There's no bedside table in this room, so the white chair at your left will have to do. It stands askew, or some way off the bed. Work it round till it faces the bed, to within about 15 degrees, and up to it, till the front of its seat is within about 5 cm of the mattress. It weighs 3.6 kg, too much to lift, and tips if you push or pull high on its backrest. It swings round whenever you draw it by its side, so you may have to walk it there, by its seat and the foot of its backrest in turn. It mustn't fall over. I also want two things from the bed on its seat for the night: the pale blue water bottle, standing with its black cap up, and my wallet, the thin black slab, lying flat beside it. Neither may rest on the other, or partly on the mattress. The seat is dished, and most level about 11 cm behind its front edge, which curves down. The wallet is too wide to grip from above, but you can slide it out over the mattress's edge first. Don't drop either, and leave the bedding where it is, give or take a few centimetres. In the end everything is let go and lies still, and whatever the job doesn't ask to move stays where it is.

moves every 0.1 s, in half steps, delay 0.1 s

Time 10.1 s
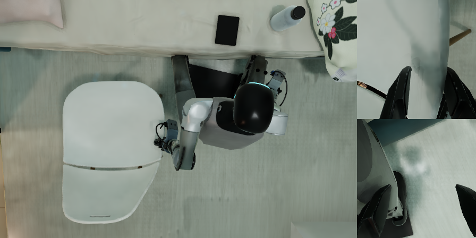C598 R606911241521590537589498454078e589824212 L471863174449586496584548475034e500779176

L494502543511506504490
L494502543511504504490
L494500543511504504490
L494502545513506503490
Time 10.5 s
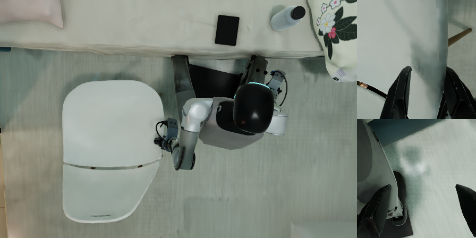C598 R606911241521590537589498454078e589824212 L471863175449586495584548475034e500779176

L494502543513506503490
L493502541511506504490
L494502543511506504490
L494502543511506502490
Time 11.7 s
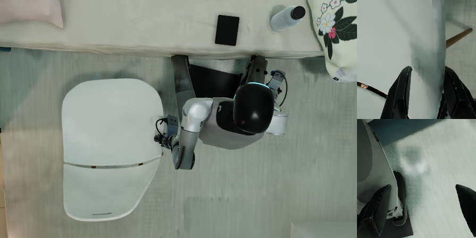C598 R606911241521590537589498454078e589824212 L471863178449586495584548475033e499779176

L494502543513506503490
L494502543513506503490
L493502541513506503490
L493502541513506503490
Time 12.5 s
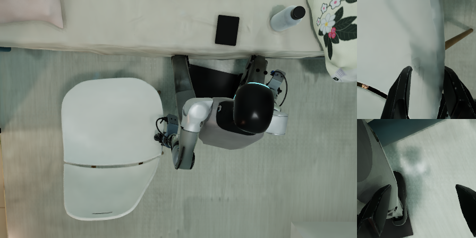C598 R606911241521590537589498454078e589824212 L471863180449586496584549475033e499779176

L494502528509504502490
L496502519507504503490
L498502517506502501490
L497502515506502501490
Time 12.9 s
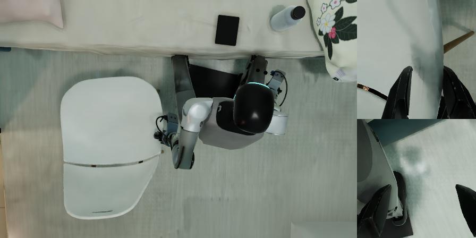C598 R606911241521590537589498454078e589824212 L471863181448586498583550475032e499780176

L497502515
L497502515
L497502515
L497502515
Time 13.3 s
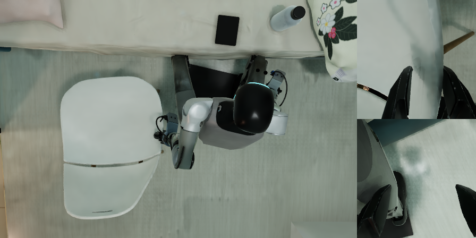C598 R606911241521590537589498454078e589824212 L471863181448586498583550475032e499780176

L497502515
L497502515
L497502515
L499502515
L497502515
L497502515504502501540
L497502515504502501540
L497500507502502501540
L493492479493498504520
L493492479493498504505
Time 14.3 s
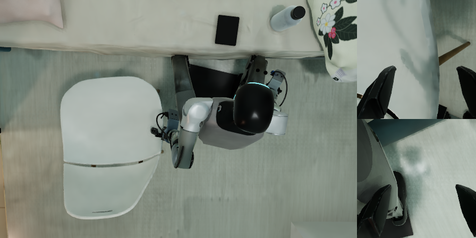C598 R606911241521590537589498454078e589824212 L472864186450587504584549476077e498780177

L496494484495498503500
L498496490
L499498494
hold
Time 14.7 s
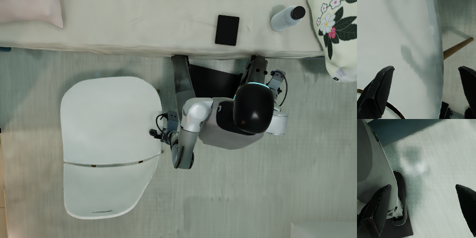C598 R606911241521590537589498454078e589824212 L471864184449586502583550475077e499780176

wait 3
L499494480491504504500e504496499
L495472435470512513500e511484495
L490444389446526523500e519472493
L489420375432536526500e523466493
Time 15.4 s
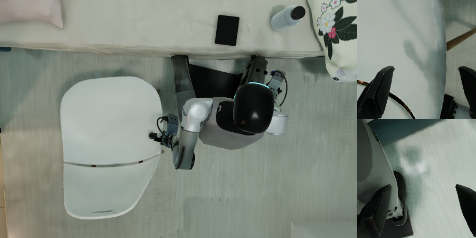C598 R606911241521590537589498454078e589824212 L470859174443581492578551464077e500777176

L489414392434540524500e523468494
L494434432451532518500e518478496
L499468469475520508500e508490498
L502490491490510502500
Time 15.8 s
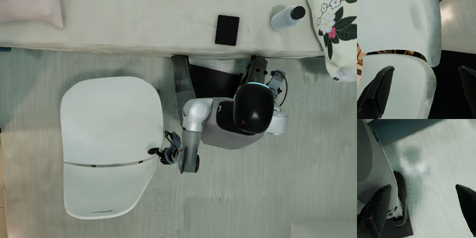C598 R606911241521590537589498454078e589824212 L468848160430569480562545436077e503773175

L503498495
hold
hold
hold
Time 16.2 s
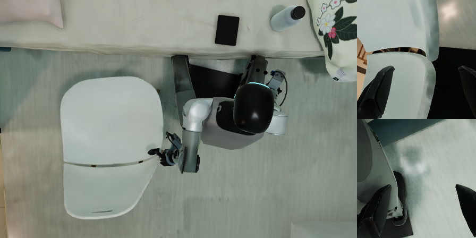C598 R606911241521590537589498454078e589824212 L468847160430569481561544434077e504773175

hold
L494494493497502503500e500500500
L477482479487512513500e500508500
L456466463475524524500e502516500
L446454455464534531500e504524499
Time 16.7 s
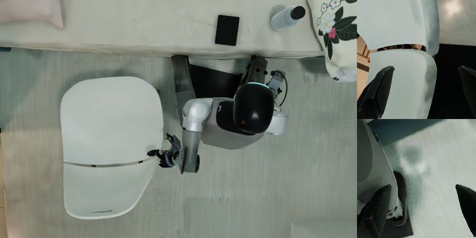C598 R606911241521590537589498454078e589824212 L466846158426565481556543430077e504774175

L445446460460538532500e504524501
L454448470463536527500e502520501
L469462481474526519500e502514501
L483478490486512510500e500506500
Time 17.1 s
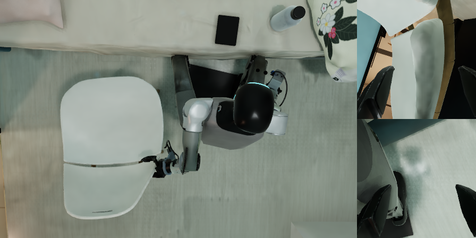C598 R606911241521590537589498454078e589824212 L459838151413547487531534411077e505778175

L488486493493504506500
L489490496
L489490496
L489492498
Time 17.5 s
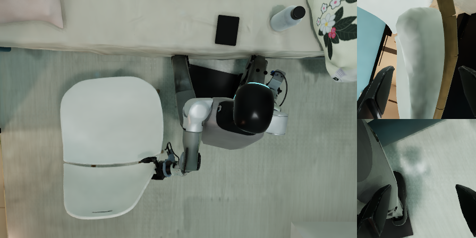C598 R606911241521590537589498454078e589824212 L458837151412546487530532410077e505778175

L489492498
L489492498
L492494500
L494496499
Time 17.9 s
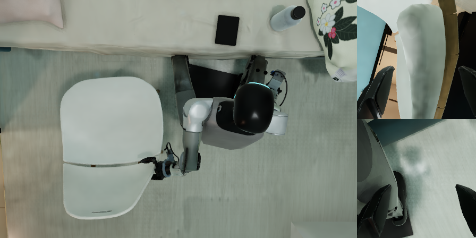C598 R606911241521590537589498454078e589824212 L458837150411545487529532410077e505778175

hold
hold
hold
hold
L489504498500502500468
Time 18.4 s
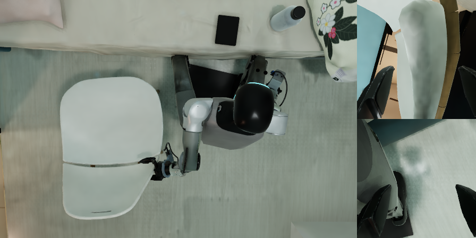C598 R606911241521590537589498454078e589824212 L457836150411544487529532410077e504779175

L478508495500502500468
L474510494500502500481
L477512499503504497500
L480510503503504497500
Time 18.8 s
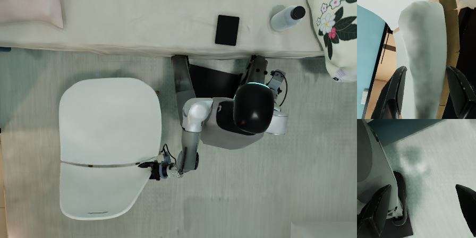C598 R606911241521590537589498454078e589824212 L453836148411543487528530409046e503780176

L487510507505504497460
L494510508504502499460
L494506518506508501468
L495506522506510501470
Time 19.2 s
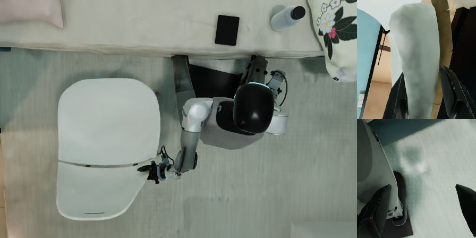C598 R606911241521590537589498454078e589824212 L452837146412544484531528409030e502780176

L495508524506510501471
L495506524506510501471
L494504528506508501490
L492502535506508499490
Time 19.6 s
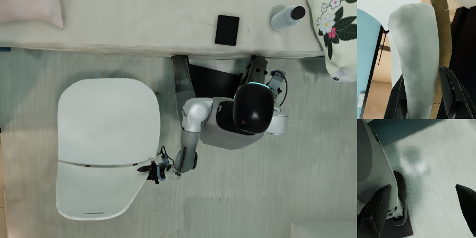C598 R606911241521590537589498454078e589824212 L452837146412544484531529409029e501780176

L489500540505508497490
L488500544505510497490
L486500546503510497490
L487500548503510497490
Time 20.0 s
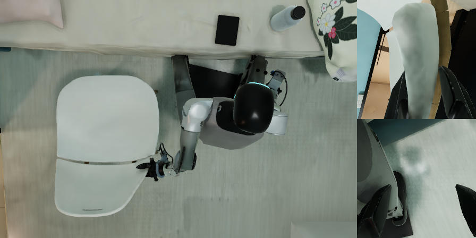C598 R606911241521590537589498454078e589824212 L451837150412545484532530410029e500778176

L487500548503510495490
L487500548503510495490
L489498548501510496490
L487498548501510498490
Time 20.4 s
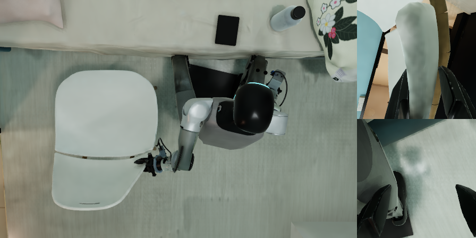C598 R606911241521590537589498454078e589824212 L449837156413548485532530410028e498776176

L487498548503508497490
L489498542503508497490
L487498542503508497490
L488498544501508498490
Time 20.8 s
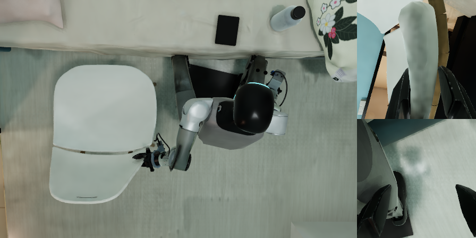C598 R606911241521590537589498454078e589824212 L448837161414550485533530411027e495775177

L487498548501510498490
L487496550502510500490
L487496548504510499490
L487496548504510499490
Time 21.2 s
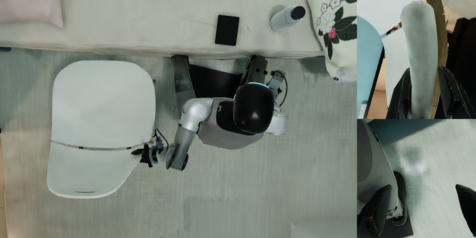C598 R606911241521590537589498454078e589824212 L446837166416552484534529411026e493774178

L487496548504510501490
L486496546502510501490
L486496546502508501490
L486496544502508501490
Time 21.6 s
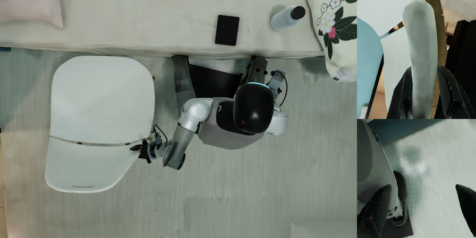C598 R606911241521590537589498454078e589824212 L445837170417553484535528411025e490773179

L487496542505510503490
L488496538505510503490
L488496536505510503490
L488496538505510503490
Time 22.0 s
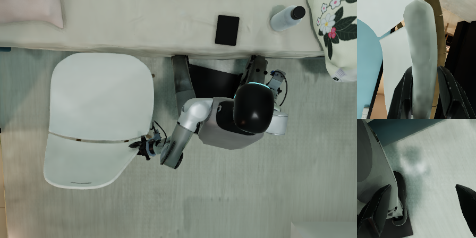C598 R606911241521590537589498454078e589824212 L444837173417554484535528411025e488773180

L488496538505508503490
L488496538505508503490
L488496536505510503490
L487496534505510503490
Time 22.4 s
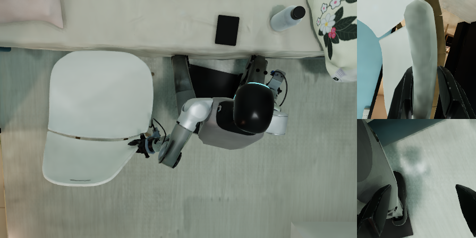C598 R606911241521590537589498454078e589824212 L443837175417554484535528411024e487773181

L489496533505510503490
L489496533505508503490
L491496533505508503490
L491496531505508503490
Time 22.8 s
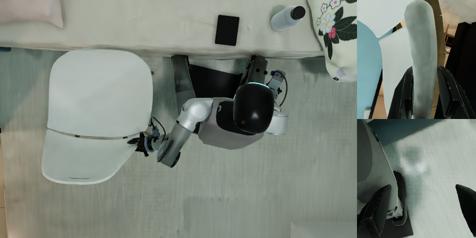C598 R606911241521590537589498454078e589824212 L443837177418554484536527411024e486773182

L490494529505508503490
L490494529505508505490
L490496529505508505490
L490496527505510505490
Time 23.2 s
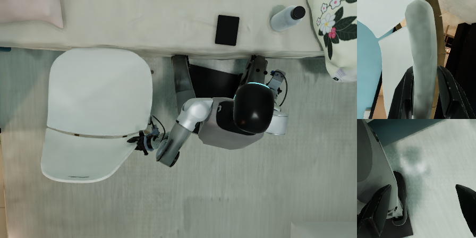C598 R606911241521590537589498454078e589824212 L442837178418555484536528411024e485773182

L490494527505510503490
L490496529505510503490
L491496531505510503490
L490494529505508503490
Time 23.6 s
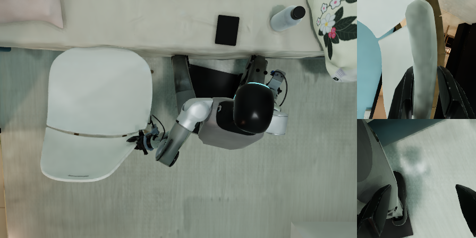C598 R606911241521590537589498454078e589824212 L442837178418555484536527411024e485773183

L490494529505508503490
L490494529505508505490
L492494527505508505490
L491494525503508505490
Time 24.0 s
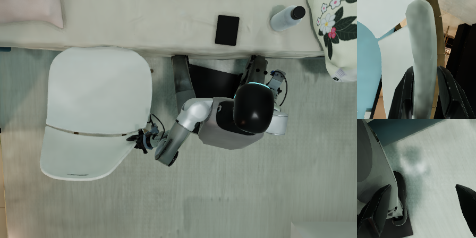C598 R606911241521590537589498454078e589824212 L442837179418555484536528411024e484773183

L493496522503508505490
L493494522503508505490
L492494520503510505490
L492496520503510503490
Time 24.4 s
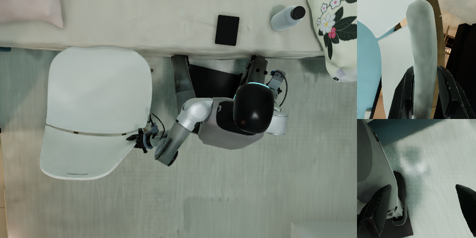C598 R606911241521590537589498454078e589824212 L442837180418555484536528411024e484773183

L492496520503508503490
L494496520503508503490
L494496518503508503490
L493496516503508503490
L495496515503508503490
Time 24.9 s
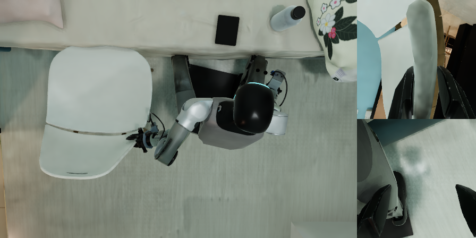C598 R606911241521590537589498454078e589824212 L441837180418555485535528411024e484773183

L495496514503506503490
L495496514503506503490
L496496509503506503490
L497496507
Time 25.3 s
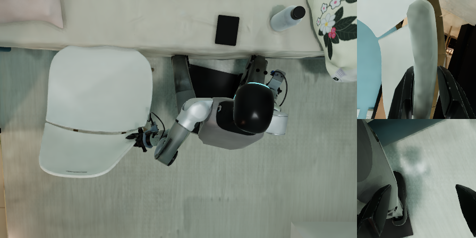C598 R606911241521590537589498454078e589824212 L441837181417554486534529410024e484774183

L497496507
L497496507
L497496507
L497496507
L497496507
L497496507
L497496507
L497496507
L497496507
L497496507500502502540
L497496507500502502540
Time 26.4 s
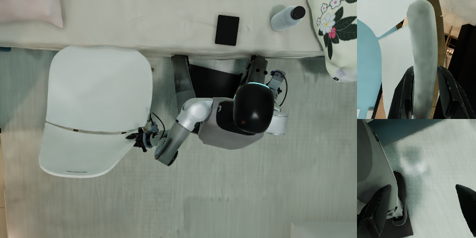C598 R606911241521590537589498454078e589824212 L441837182416554489531530410032e484774183

L498498500500498500540
L502504483497490497524
L508508471495486495510
L511510469494486493500
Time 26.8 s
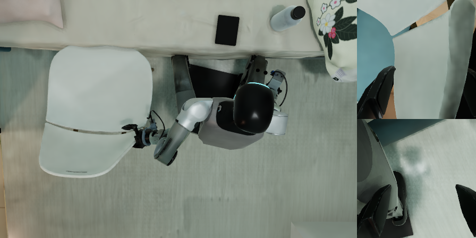C598 R606911241521590537589498454078e589824212 L439835187414551496524534409076e484773183

L513512470494486493500
L514510472496488493500
L509506479497492495500
L505502486
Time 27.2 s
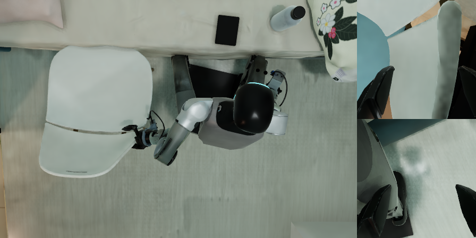C598 R606911241521590537589498454078e589824212 L440837184416553491529532410077e484774183

L504502491
L501500496
hold
hold
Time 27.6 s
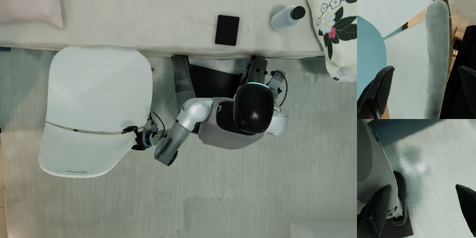C598 R606911241521590537589498454078e589824212 L440837184416554490531531410077e485775182

hold
L528528516519492492500e511512493
L588580561561474471500e532538480
L636610616599460458500e551560474
L623586627598462462500e547556481
L563536586557480480500e523528493
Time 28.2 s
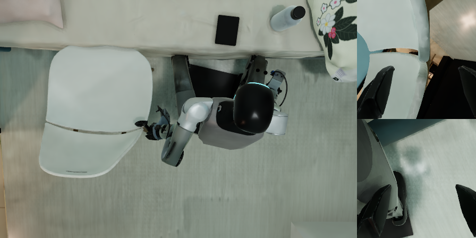C598 R606911241521590537589498454078e589824212 L459852196430571501556556439077e490780180

L519506539523496493500
L502500518508502498500
L499500515
L499498513
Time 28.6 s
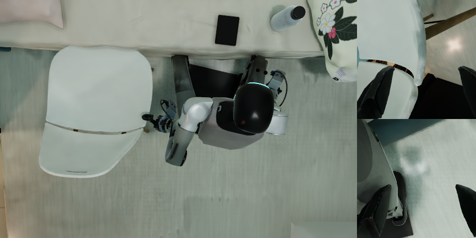C598 R606911241521590537589498454078e589824212 L462853200432573505559559445077e492783179

L499498513
L498498511
L497500507
hold
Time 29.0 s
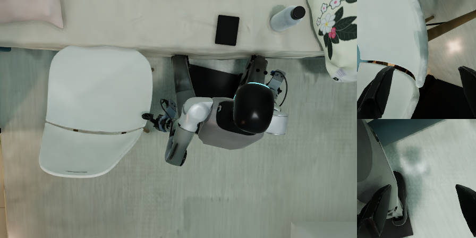C598 R606911241521590537589498454078e589824212 L462853201432573507559560446077e492783179

hold
hold
hold
L499502506502500501500e500506502
L502510526508502500500e497516505
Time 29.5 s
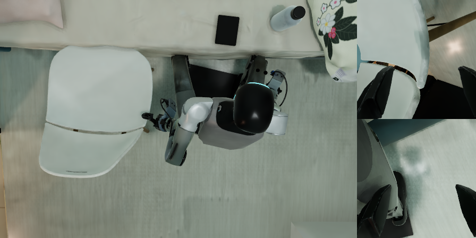C598 R606911241521590537589498454078e589824212 L462853202432573508559560446077e492784180

L507520554518502496500e494530510
L513528579525504494500e492544516
L517532607535504492500e491556525
L523530630543504490500e490566535
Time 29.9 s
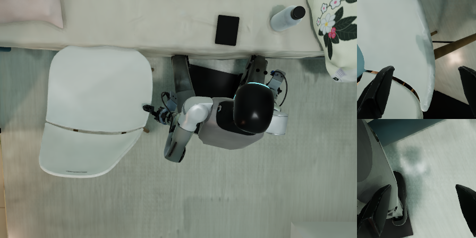C598 R606911241521590537589498454078e589824212 L464857216435573521559566454077e491791183

L529522649549504489500e492572545
L537510664552506486500e494574555
L541496673556506485500e499574564
L546480678558504484500e501570574
